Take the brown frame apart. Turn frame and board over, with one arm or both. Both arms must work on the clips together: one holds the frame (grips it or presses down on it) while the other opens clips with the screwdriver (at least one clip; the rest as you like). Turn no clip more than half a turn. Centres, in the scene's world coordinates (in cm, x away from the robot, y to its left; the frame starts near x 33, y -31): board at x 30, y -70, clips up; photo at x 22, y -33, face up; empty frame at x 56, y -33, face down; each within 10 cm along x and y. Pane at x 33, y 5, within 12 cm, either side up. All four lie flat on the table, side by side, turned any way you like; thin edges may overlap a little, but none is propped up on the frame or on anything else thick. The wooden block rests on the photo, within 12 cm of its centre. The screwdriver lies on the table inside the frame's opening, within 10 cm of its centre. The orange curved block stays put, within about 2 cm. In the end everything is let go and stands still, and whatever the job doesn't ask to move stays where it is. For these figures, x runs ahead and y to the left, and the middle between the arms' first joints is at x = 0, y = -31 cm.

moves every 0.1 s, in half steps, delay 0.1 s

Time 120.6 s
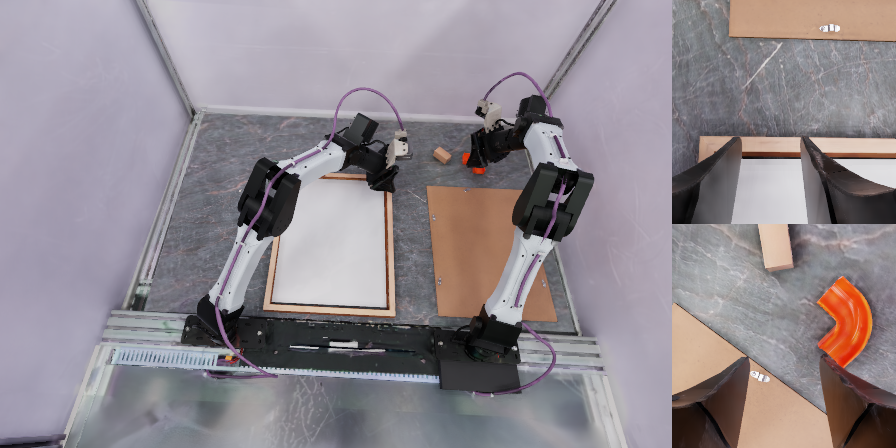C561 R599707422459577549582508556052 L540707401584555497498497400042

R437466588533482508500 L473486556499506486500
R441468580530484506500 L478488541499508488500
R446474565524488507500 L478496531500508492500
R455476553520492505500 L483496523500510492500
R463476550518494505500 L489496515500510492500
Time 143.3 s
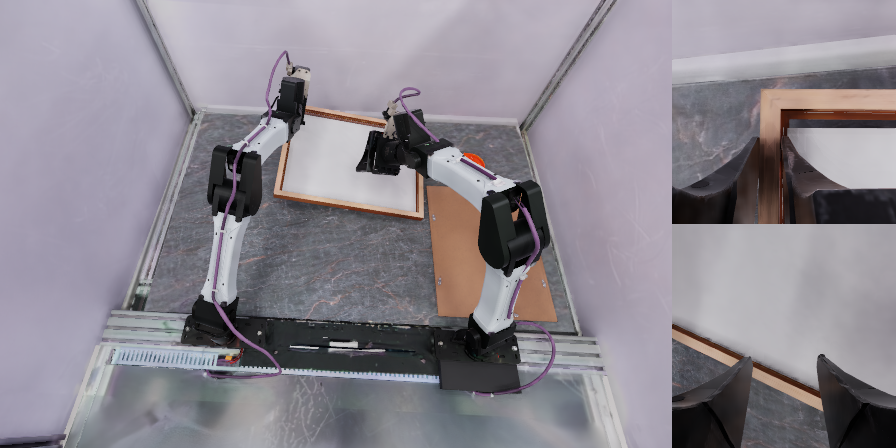C561 R519693402452568555586549514048 L465701465496548587598519494015

R508474473487558519500 L477560519501496480490
R510478473485558519500 L483554517505496478490
R510478471485558519500 L485554515505496478490
R512482471483558519500 L489556515507496476490
R516488465481558517500 L491552515507496478490
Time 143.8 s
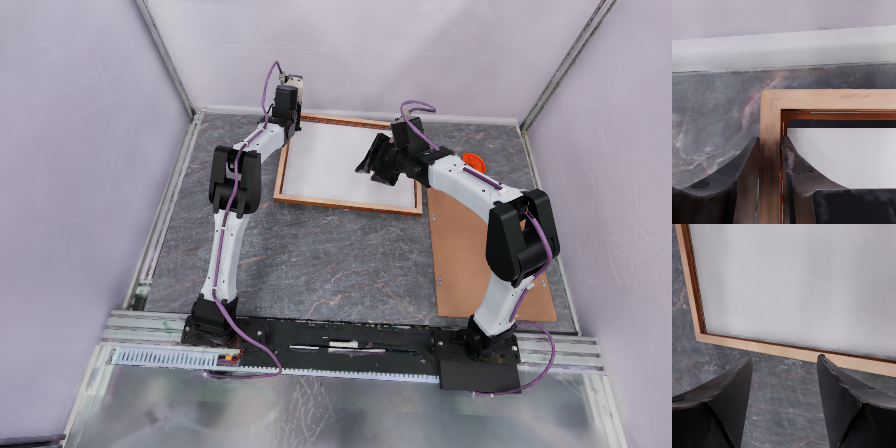C561 R518691398461570560579559483048 L462712466499551586599511495015

R518492461479558517500 L491552513507496478490
R520496459479560515500 L493546512505496482490
R522498459479560515500 L493540510505496484490
R524500459477560513500 L492530508503496488490
R526502458477560513500 L494526506503496490490
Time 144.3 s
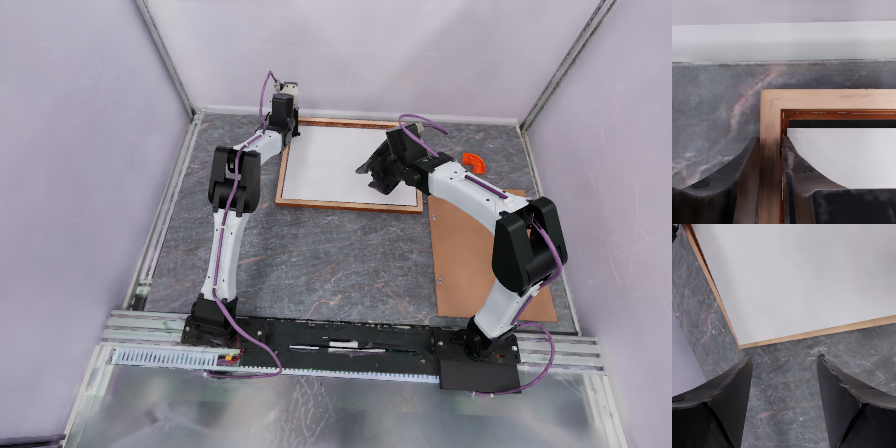C561 R519690393471574561563563454048 L462718467503550587600503495015

R527502456477560513505 L494522506502496492522
R527504454477558513505 L492520504502496492523
R529504452477558511500 L492492500502496492521
R529504454477558511500 L491472490498498494500
R529506456479556509500 L486454469494498496500
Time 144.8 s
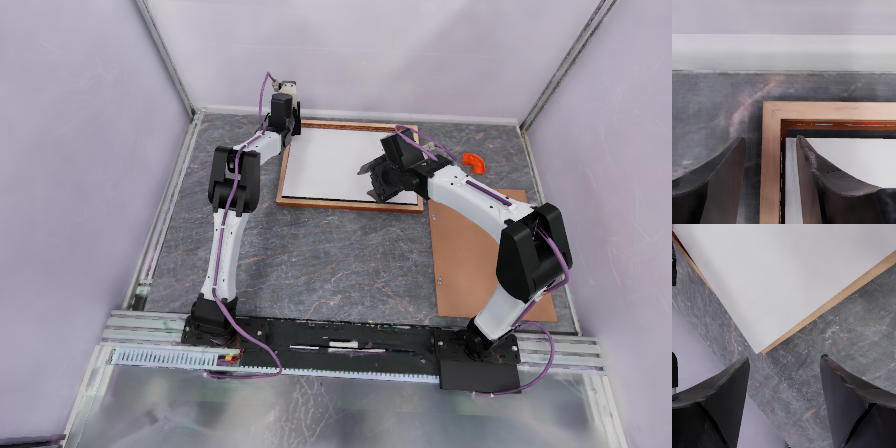C561 R519689388479579558541561432052 L462716468503547588600501496036

R530506458481552509500 L483432449
R530502462484546505500 L483414443
R524508472490534501500 L478394439
R519516481494524496500 L476396437
R513524489498516494500 L471416424
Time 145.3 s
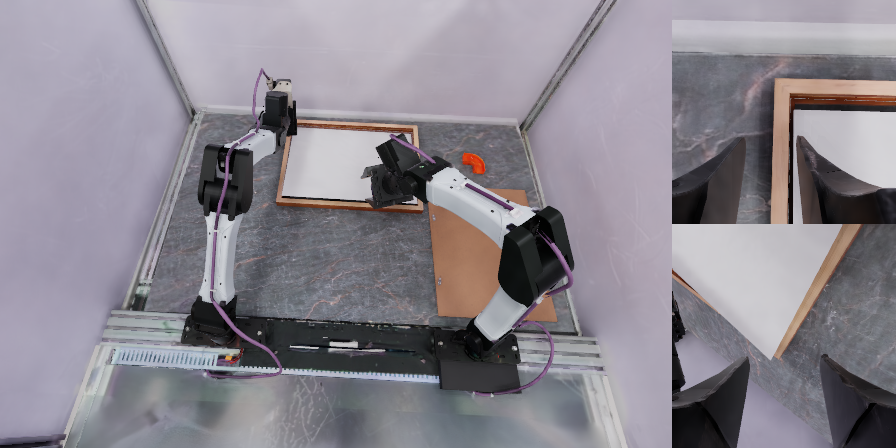C561 R520690384485584553519555418052 L459709460502549587600500497036

R515522489500510492500 L479442447
R513532491499508490500 L477448445498502498500
R510540493499506490500 L476448439
R506546498501506490500 L469450418494504498500
R506542498501506490500 L478450437
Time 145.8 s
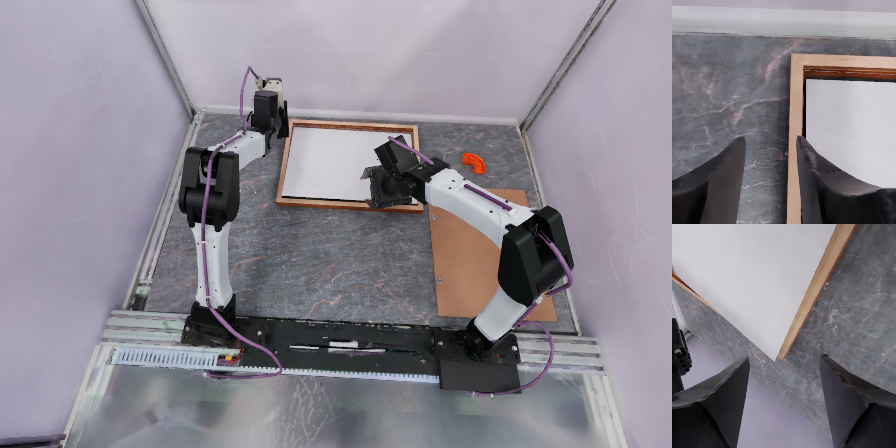C561 R520691384486584552516554417052 L454700449501550586600500498036

R506544498501506490500 L478444439498504500500
R504542498501506490500 L478452433494504500500
R504544500501506490500 L471468412488506501500
R506542498501506490500 L476474429488506501500
R508542498501506490500 L474468427490506501500
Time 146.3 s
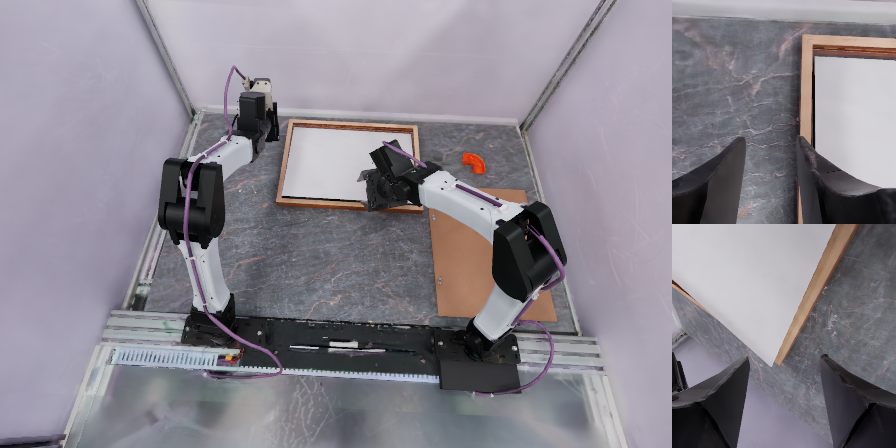C561 R518696385485584552516554417052 L449691438502550586600499499036

R506542498501506490500 L475470423490506503500
R504544500501506490500 L472478405484508503500
R506542498501506490500 L479482425486506503500
R508542496501506490500 L478476425488506503500
R508542498501506490500 L477482419486508503500
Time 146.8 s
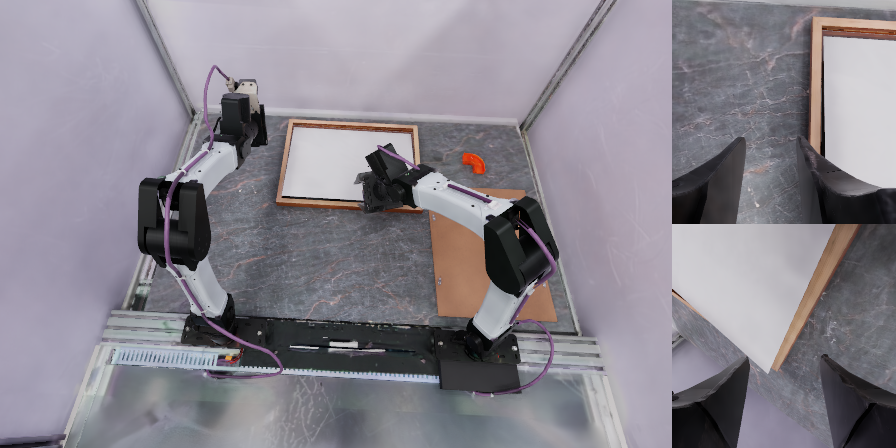C561 R516700386485584552516554417052 L443681426502550586600498499036

R506544498501506490500 L470490402482508503500
R508542496501506488500 L477490421484508503500
R506542496501506488500 L477484421486508503500
R506542496501506490500 L479488419484510503500
R506546498501508490500 L474494403480510503500
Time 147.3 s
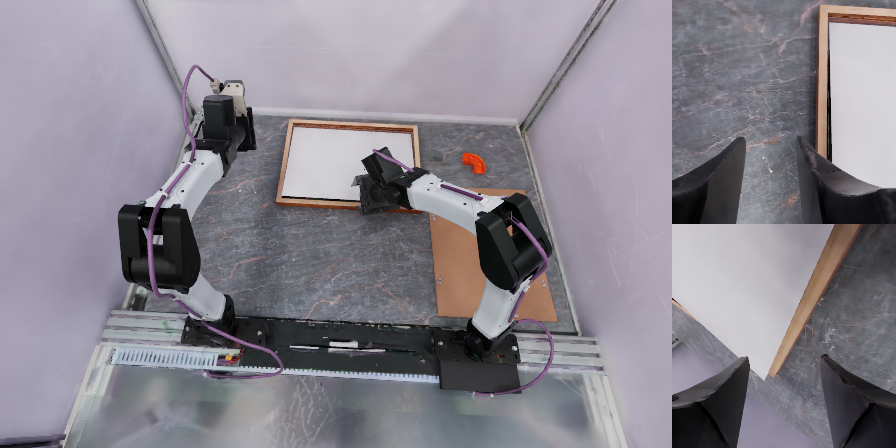C561 R514704387486584552516554417052 L438676415502553585600498499036

R508540498501508490500 L479498419482508503500
R508540496501506490500 L481494417484508503500
R508540496501506490500 L483498413482510503500
R506544498503506490500 L474500401478508503500
R510540495501506490500 L481502419480508503500
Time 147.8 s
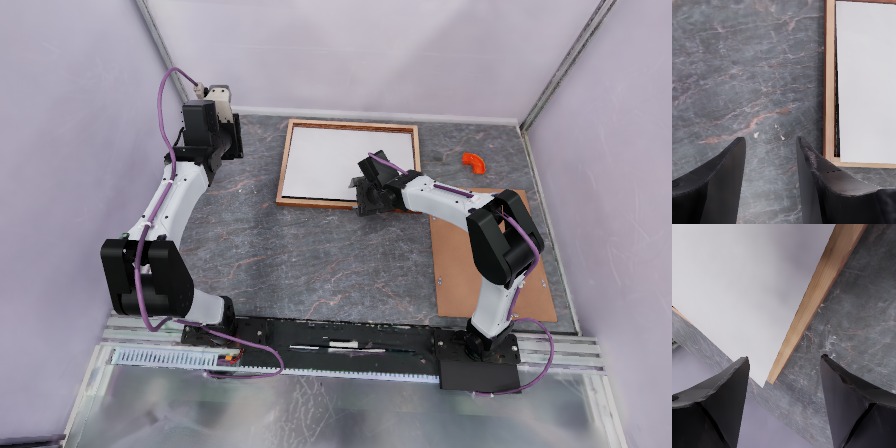C561 R513708388486584552515554417052 L433670404502555583600498499036

R512534493501506488500 L485498419482510503500
R515524491501506490500 L485500415480510501500
R515520491501506490500 L480498407478510501500
R515520491501506490500 L483498419482510501500
R515520489501506490500 L492496426484510501500
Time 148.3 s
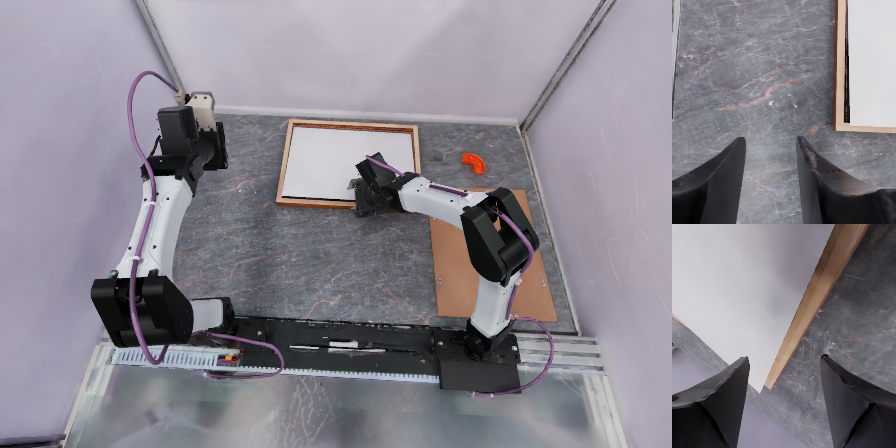C561 R512710388486584552515554417052 L427665391501558581600499499036

R515518491501504490500 L496498438484512501500
R512512493502504492500 L497498442484510499500
R508502500 L497492448488510499500
R504498502 L499490454490510499500
L504492460492510500500
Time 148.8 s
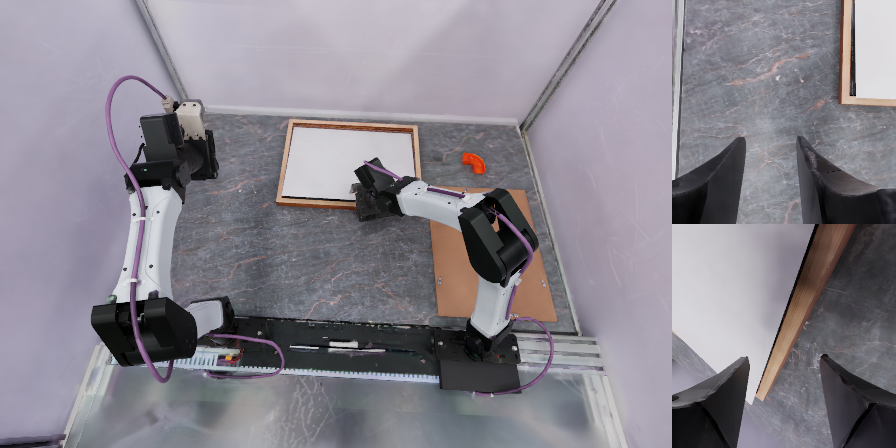C561 R514713387491584553516554417052 L424663383502562578600499498036

L504492464492510500500
L504494468492510500500
L502492468492508498500
L502492468494508498500
L506494474494508498500
